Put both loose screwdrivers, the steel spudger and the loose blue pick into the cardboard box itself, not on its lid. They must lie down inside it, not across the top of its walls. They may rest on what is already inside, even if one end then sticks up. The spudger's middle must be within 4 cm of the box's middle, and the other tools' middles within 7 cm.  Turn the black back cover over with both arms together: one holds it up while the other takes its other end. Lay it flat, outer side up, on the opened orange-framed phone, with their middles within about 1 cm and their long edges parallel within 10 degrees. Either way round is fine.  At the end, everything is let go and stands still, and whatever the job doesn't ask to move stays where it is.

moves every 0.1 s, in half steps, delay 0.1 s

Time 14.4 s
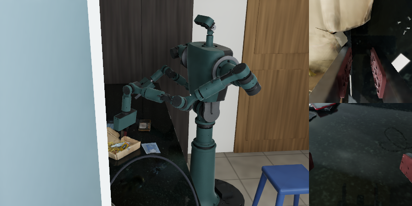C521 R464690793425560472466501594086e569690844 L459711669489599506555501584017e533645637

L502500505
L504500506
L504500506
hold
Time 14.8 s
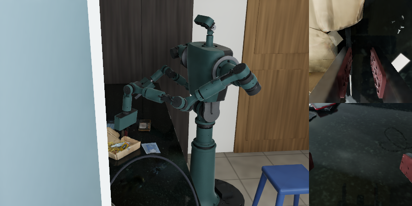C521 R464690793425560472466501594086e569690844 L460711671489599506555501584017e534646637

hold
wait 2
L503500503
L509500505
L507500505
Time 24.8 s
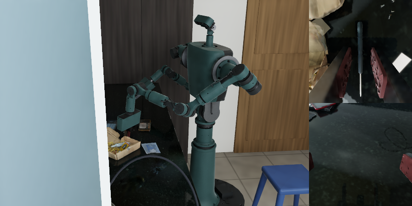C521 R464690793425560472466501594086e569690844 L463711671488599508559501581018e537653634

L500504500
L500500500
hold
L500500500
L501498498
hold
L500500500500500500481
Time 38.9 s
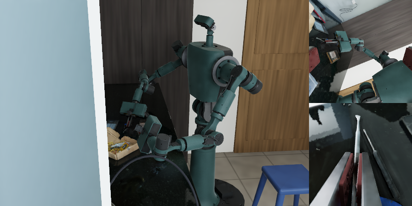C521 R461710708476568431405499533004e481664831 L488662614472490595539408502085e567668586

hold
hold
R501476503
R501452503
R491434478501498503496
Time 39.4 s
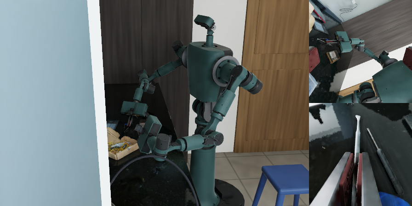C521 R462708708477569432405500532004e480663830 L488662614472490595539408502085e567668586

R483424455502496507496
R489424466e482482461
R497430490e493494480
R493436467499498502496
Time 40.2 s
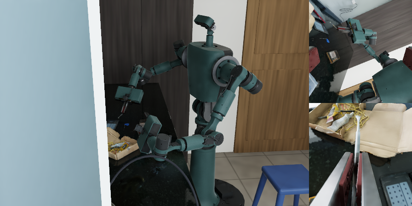C521 R456679691473568431405492529004e471651812 L488662614472490595539408502085e567668586

R503490486
R500500500
hold
hold
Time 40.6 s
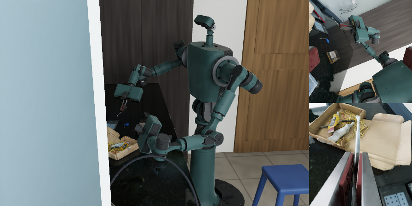C521 R455676687473567431405491529004e472651805 L488662614472490595539408502085e567668586

R499506491e501502496
R496520471499498502496e506504479
R494536442500498504496e511506455
R493550421502498507496e517506432
R498558403502494511496e525506415
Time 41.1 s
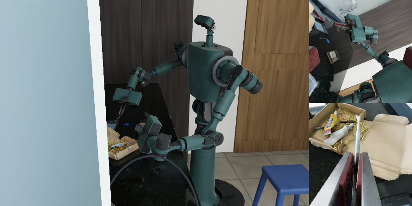C521 R454682679472567431405489529004e474652799 L488662614472490595539408502085e567668586

R503560396504492517496e534504408
R508556394503492520496e543502403
R511548395502490524496e550500406
R515536403503488527496e554498413
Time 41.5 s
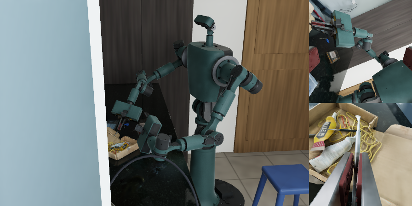C521 R453694657466564431406476523004e481653780 L488662614472490595539408502085e567668586

R519522415502488524496e553496422
R518512430500490522496e549496437
R515504448499492519496e539496453
R512500468500494511496e523496472
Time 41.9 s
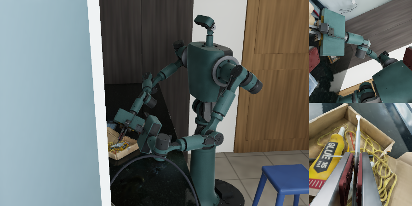C521 R457698640461558429411458515005e491652765 L488662614472490595539408502085e567668586

R504500489e509498488
hold
hold
hold
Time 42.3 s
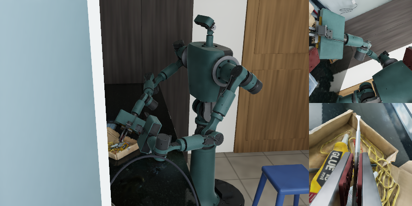C521 R457699638461558429411457514005e494652762 L488662614472490595539408502085e567668586

hold
R501506496
R504512491
R504516489
R504516489
R502508494500500500514
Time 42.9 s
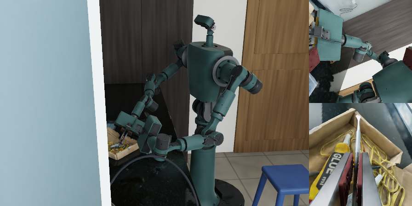C521 R458701636460558429411456514005e496652761 L488662614472490595539408502085e567668586

R503502499500500500510
hold
hold
hold
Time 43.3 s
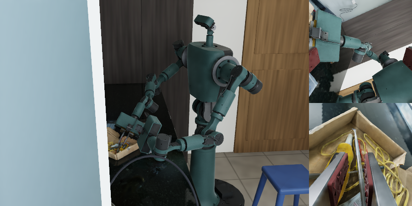C521 R458702636461558429411456514015e497652760 L488662614472490595539408502085e567668586

hold
hold
R500476500500500500507
R500452500500500500507
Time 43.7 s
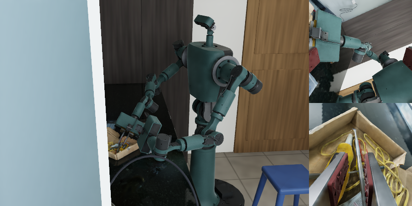C521 R458701636461558429411457514017e496652761 L488662614472490595539408502085e567668586

R487434518499500497500
R475428538501502492500
R467430554502502490500e434458552
R468432563500500489500e437468560
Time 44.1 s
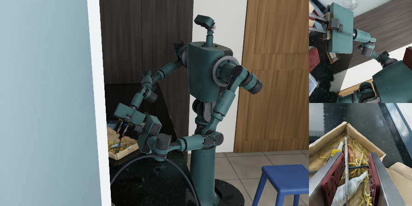C521 R456688641463560429409460514021e488647766 L488662614472490595539408502085e567668586

R466436573499502491500
R470438574497504490500
R476438574495504490500
R482440577495504492500
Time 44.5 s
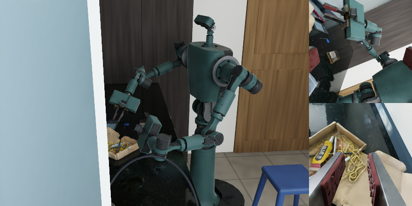C521 R450674656466561429407467516021e477644779 L488662614472490595539408502085e567668586

R489466545
R495490513
hold
hold
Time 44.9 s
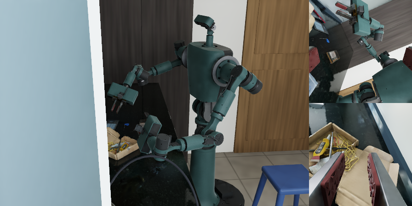C521 R448668664467561428406470518021e474644787 L488662614472490595539408502085e567668586

hold
R497508507e496502509
R491532531500498496500e489506536
R486562565502498490500e482512572
R486588595504500484500e481516602
R496604618503500480500e485516620
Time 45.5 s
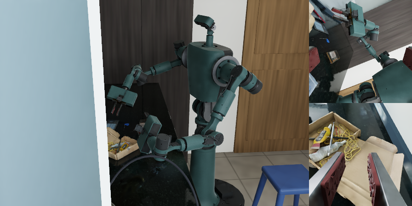C521 R447677673471563428405474516021e472646797 L488662614472490595539408502085e567668586

R510612634503502475500e493514632
R522610636504504474500e503510629
R530594625504504474500e510504615
R530570601502504477500e513500590
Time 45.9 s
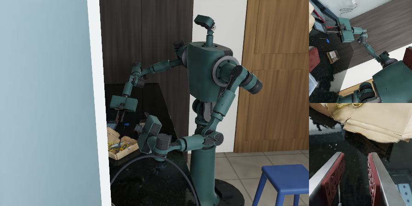C521 R450699699482568429402491516021e471648822 L488662614472490595539408502085e567668586

R519542563501504485500e511500555
R508516524500502494500e505500521
R502502505
hold
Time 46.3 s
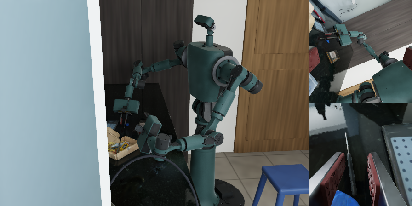C521 R453707710487570430402499518021e472648833 L488662614472490595539408502085e567668586

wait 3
R500502500
R503506499
R503504499
R502504501
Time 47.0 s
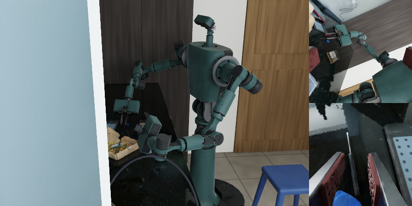C521 R454707710487570430402500518021e473649833 L488662614472490595539408502085e567668586

R502506501
R502504501
R500504500
R500506500
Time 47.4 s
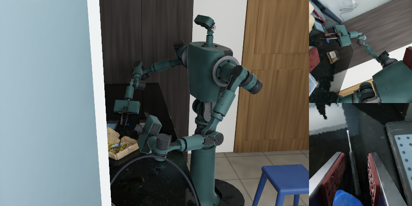C521 R454708711487570430402500518021e473649833 L488662614472490595539408502085e567668586

R502506501
R502504501
R500506500
R500506500
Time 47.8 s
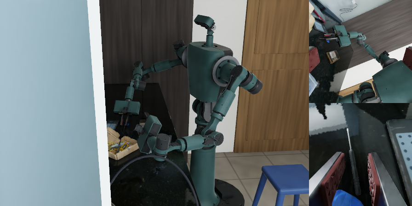C521 R454709711487570430402500518021e473650833 L488662614472490595539408502085e567668586

R500504500
R500504500
R500504500
R500504500e495492496
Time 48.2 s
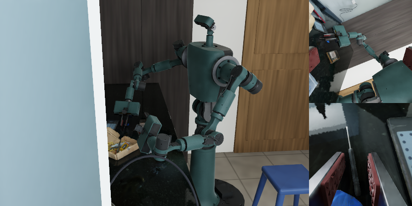C521 R454710711487570430402500518021e473650833 L488662614472490595539408502085e567668586

R500506500e495492496
R500506500
R500500500
R500500500
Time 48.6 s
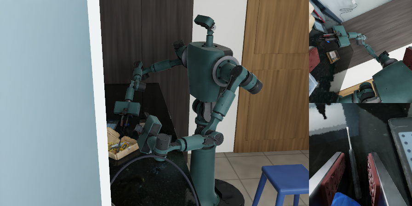C521 R454710710487570430402499518021e473649833 L488662614472490595539408502085e567668586

hold
hold
R500500500500500500479
R500500500500500500479
R500502500500500500491
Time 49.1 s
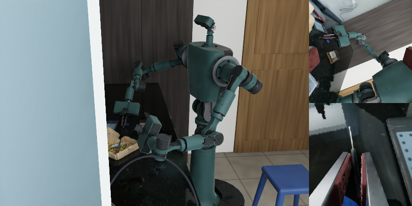C521 R454710710486570430402499518007e473649833 L488662614472490595539408502085e567668586

hold
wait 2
R502476501
R502452501
R491434478497502501496
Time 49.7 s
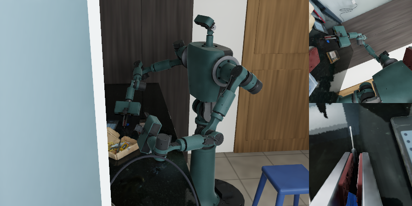C521 R455708710487570430402500518005e472648833 L488662614472490595539408502085e567668586

R479426458
R488426470
R495430492e498498493
R488434470497506501496e499510470
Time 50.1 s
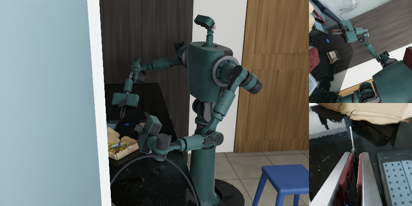C521 R452693705486569429402500520005e469642828 L488662614472490595539408502085e567668586

R478438440496508499496
R478438428496508499496
R481436427494510498496e500514419
R491462456e503514452
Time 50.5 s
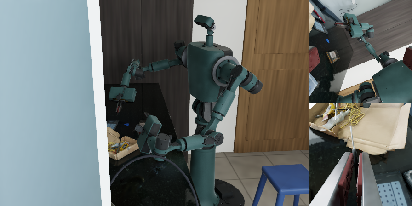C521 R448680694482568429403501526005e468643818 L488662614472490595539408502085e567668586

R500490487
hold
hold
hold
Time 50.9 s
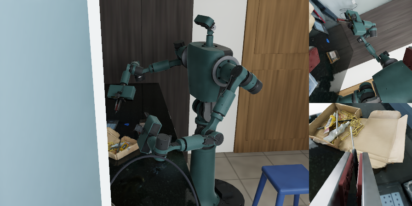C521 R447677690481567428404502527005e469644812 L488662614472490595539408502085e567668586

R497502490e501502492
R490514469498504499496e504508472
R486528441496508499496e509516448
R485542415494510498496e517522425
R489552398494510500496e528526408
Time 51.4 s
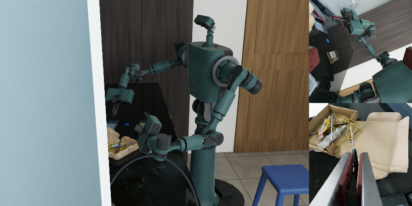C521 R444681682478566428405503531005e470646805 L488662614472490595539408502085e567668586

R496558390493510502496e539528397
R510558388492508504496e550526395
R522552391493508506496e559524394
R530544396495506507496e565518400
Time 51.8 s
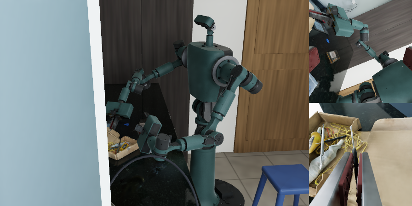C521 R443693659472562427408503539005e479652784 L488662614472490595539408502085e567668586

R536534409495502507496e565514411
R538524427495500507496e560510431
R533516446496500505496e547506449
R521506467e528502470
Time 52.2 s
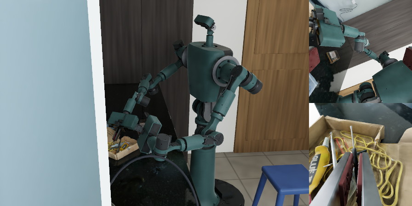C521 R450700642467558425409500541005e491654768 L488662614472490595539408502085e567668586

R509502488e511500489
hold
hold
hold
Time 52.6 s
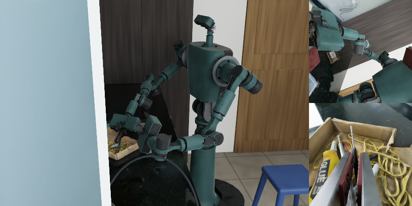C521 R452700639467557425409500541005e494655764 L488662614472490595539408502085e567668586

hold
R500506500
R500514500
R500510500500500500514
R500502500500500500510
hold
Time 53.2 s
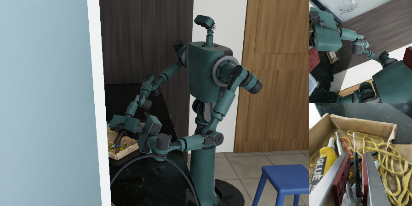C521 R452702639467557425409501541013e494655764 L488662614472490595539408502085e567668586

hold
hold
hold
hold
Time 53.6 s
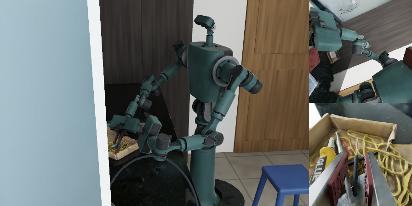C521 R452702639467557425409501541015e494655764 L488662614472490595539408502085e567668586

R500476500499500502515
R500452500500500500515
R490436520504510491518e482488508
R482430542509518482512e481486510
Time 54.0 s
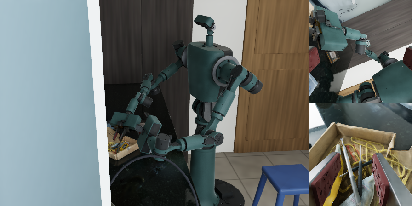C521 R452694641466559427410503543037e491653765 L488662614472490595539408502085e567668586

R482432553511522476500
R484436560512524474500
R489438564514524475500
R492438567514522475500e490478498
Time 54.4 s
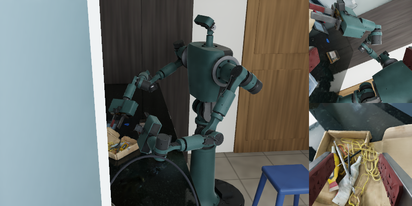C521 R449682652467570437419512557042e487648767 L488662614472490595539408502085e567668586

R496438569514522475500e499486491
R501440571514522473500
R502462539507512486500
R504492508
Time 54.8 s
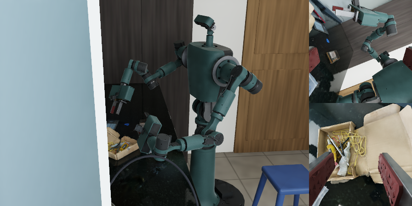C521 R447670666471581449432519570042e486645765 L488662614472490595539408502085e567668586

hold
hold
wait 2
R501512513502504494500e498502506
R501544548510516485500e488512521
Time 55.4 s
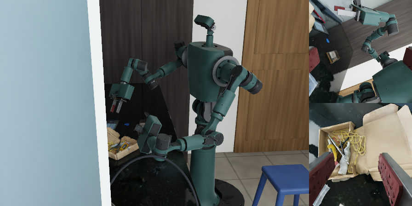C521 R448670667472582450433520571042e486646767 L488662614472490595539408502085e567668586

R504584591519528471500e481522540
R513614631529538464500e476534557
R525624657536544460500e474538569
R536618667540544462500e477538573
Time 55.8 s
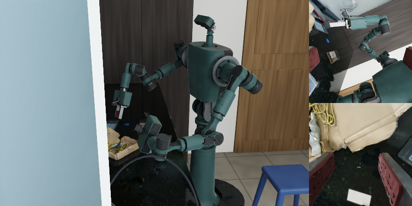C521 R451688688482594470456519588042e483650774 L488662614472490595539408502085e567668586

R540600662538540467500e482536570
R537576634533532476500e489528558
R526544584522520487500e493516536
R510516531508506495500e497506514
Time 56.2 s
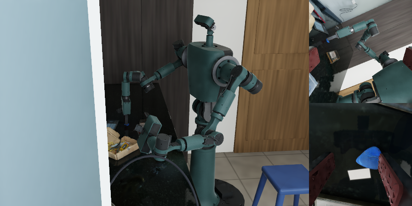C521 R458707718499600498484502599042e480656786 L488662614472490595539408502085e567668586

R502504505
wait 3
R500502500
R500504500
R500504500
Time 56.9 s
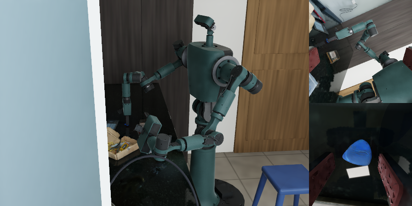C521 R459709720500600500485500599042e480657788 L488662614472490595539408502085e567668586

R502506501e515518493
R503506499e519522490
R503506497
R503504499
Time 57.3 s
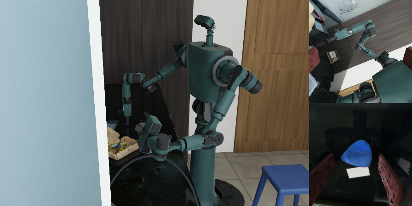C521 R459710720500600500485500599042e482659787 L488662614472490595539408502085e567668586

R502506501
R502506501
R500504500e514516492
R500506500e517518489
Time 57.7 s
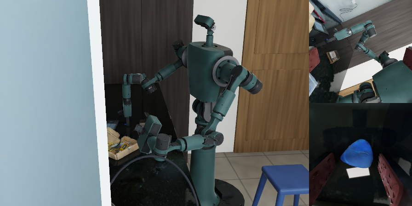C521 R459711720500600500485500599042e482660786 L488662614472490595539408502085e567668586

R503508499
R503504499
R500502500
R500500500
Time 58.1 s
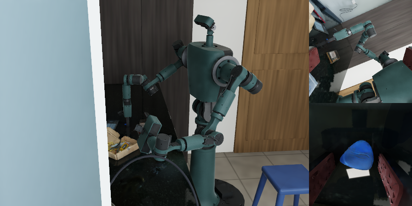C521 R460711720500600500486500599042e484662785 L488662614472490595539408502085e567668586

hold
hold
hold
hold
hold
hold
hold
hold
hold
R500502500
hold
hold
hold
hold
hold
R500500500502500501500
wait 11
R500502500500500500482
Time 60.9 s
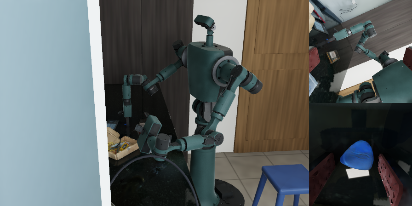C521 R460711720500600500485500599042e484662785 L488662614472490595539408502085e567668586

R500502500500500500482
R500500500500500500491
R500500500500500500494
R500500500500500500494
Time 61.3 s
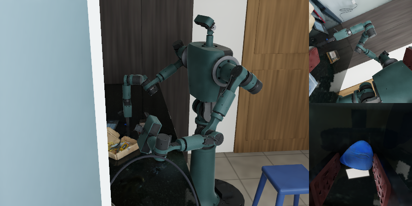C521 R459711720500600500485500599031e484662785 L488662614472490595539408502085e567668586

R500500500500500500494
R500488500500500500507
R500474500
R501472485497498501500
R499472470495496502500
R499472463495494502500e509490469
